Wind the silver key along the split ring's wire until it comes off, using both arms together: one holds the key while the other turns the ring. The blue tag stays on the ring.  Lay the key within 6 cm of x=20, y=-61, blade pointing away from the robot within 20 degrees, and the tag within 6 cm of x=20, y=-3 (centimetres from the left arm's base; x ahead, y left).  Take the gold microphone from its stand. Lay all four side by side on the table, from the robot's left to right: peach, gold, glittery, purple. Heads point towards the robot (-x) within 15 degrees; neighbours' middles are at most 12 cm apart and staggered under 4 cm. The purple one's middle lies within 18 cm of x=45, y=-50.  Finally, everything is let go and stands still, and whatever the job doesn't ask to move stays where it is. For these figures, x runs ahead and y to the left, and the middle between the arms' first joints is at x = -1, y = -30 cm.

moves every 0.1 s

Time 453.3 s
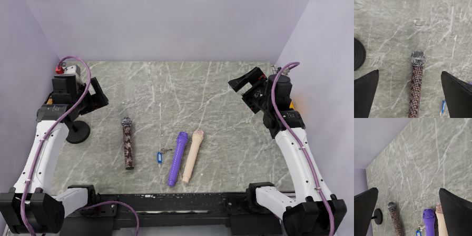C559 R557671380484543589568570479088 L427686373503565576593470522088

R498502498499497497493
R497504497499495494493
R493510492497488486487
R489514489496482479491
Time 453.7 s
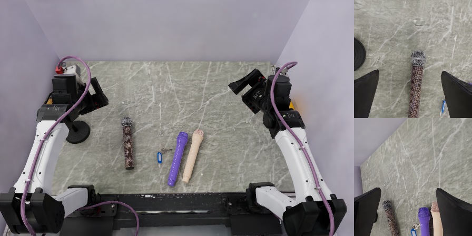C559 R556674379483546587574565480076 L427686373503565576593470522088

R484516485495476474486
R481514484496471471491
R481510483498467470487
R481511482499465468492
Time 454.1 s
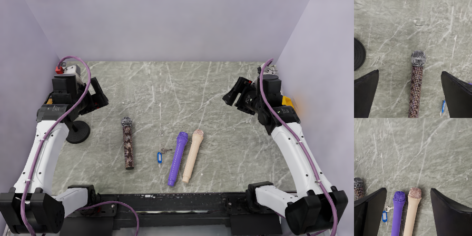C559 R551681374476558578591542497061 L427686373503565576593470522088

R482512481500464469495
R483512481500464470500
R484511482501463472500
R484510483501462473500
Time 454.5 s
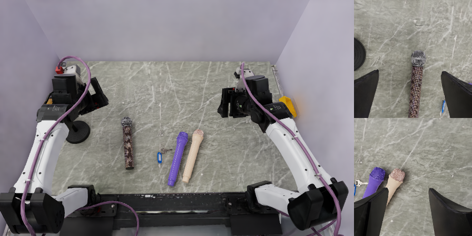C559 R547687369470567568595518524058 L427686373503565576593470522088

R483511483501460474500
R483511483502460474500
R483511483502459476500
R483510483503459478500
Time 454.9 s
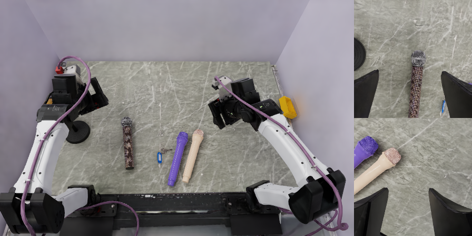C559 R542694363466577554582496557058 L427686373503565576593470522088

R484510484503459479500
R483510484503459480500
R482511484502458481500
R482512484502457482500
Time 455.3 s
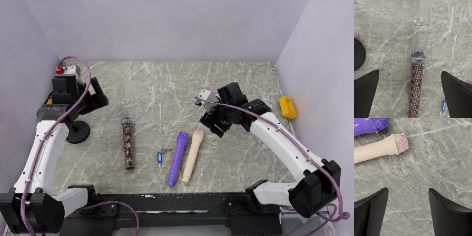C559 R537700358465585539547480586058 L427686373503565576593470522088

R483512484502456483500
R483512483502455484500
R483512482501455486500
R483514482500455486500
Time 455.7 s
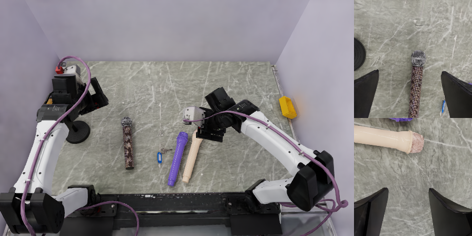C559 R533705353466591526505474597058 L427686373503565576593470522088

R483516480499454487500
R482517479499453487500
R482517478498453489500
R484517477497454490500
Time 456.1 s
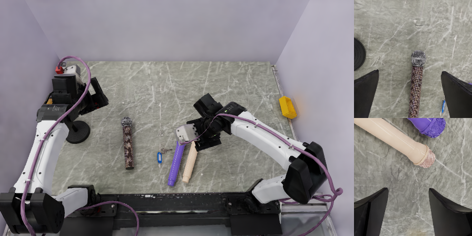C559 R528710349471595513461476589058 L427686373503565576593470522088

R485518477496455491500
R486519476496455491500
R486520475495454492500
R486521474494453492500
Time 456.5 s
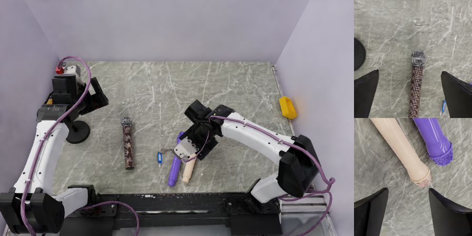C559 R523715346476597503430480569058 L427686373503565576593470522088

R488519475493457493500
R491517476492462494500
R494511479493471496500
R496506482494478497500
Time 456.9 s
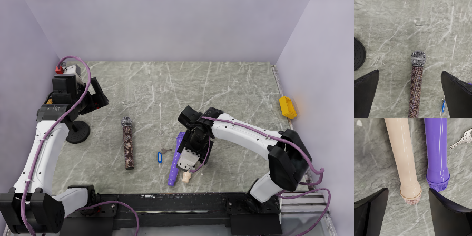C559 R520721342484598493408488537058 L427686373503565576593470522088

R498502485494486498500
R499501487494491499500
R501500488494495499500
R501499489494497499500
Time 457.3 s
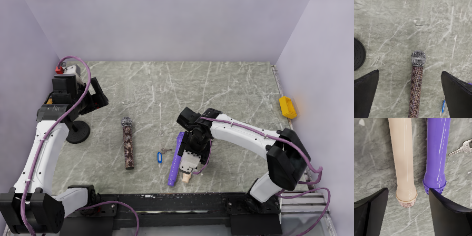C559 R519721341485598491405488530058 L427686373503565576593470522088

R501499489494498499500
R501499489494498499500
R500498491495499499500
R499497494497499500500
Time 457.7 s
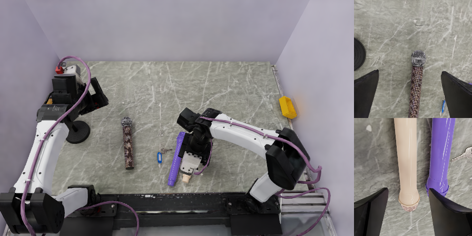C559 R520722339486598487405491529058 L427686373503565576593470522088

R498497497
R499498499
hold
hold
